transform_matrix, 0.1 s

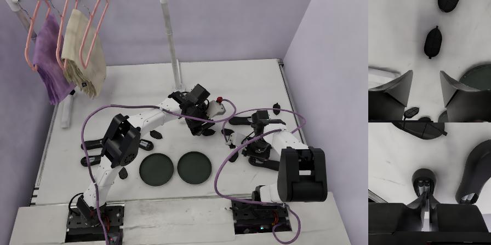R 193 -345 28, 0 2 -100, 95 -30 -1, 4. L 337 -98 53, 12 -43 -89, -96 -29 0, 55. Camera -166 -26 967, 50 -1 -86, -5 -100 -1
right matrix: 0.302 0.953 -0.001 0.193 0.953 -0.302 0.017 -0.345 0.016 -0.006 -1.000 0.028; gripper: 0.004
left matrix: 0.258 -0.958 0.125 0.337 -0.856 -0.286 -0.431 -0.098 0.449 0.004 -0.894 0.053; gripper: 0.055

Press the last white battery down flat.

right matrix: 0.303 0.951 -0.067 0.172 0.953 -0.302 0.024 -0.343 0.003 -0.071 -0.997 0.006; gripper: 0.003
left matrix: 0.068 -0.997 0.047 0.340 -0.862 -0.082 -0.500 -0.152 0.502 -0.006 -0.865 0.050; gripper: 0.056
